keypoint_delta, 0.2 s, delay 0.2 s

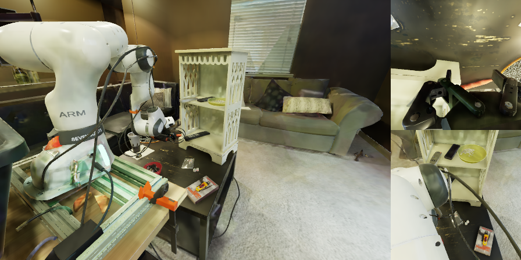R -196 550 1065, 18 85 50, -91 -5 41, 76. Camera 674, 0 41 91, 100 0 0

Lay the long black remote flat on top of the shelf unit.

R571486518504505484510493512
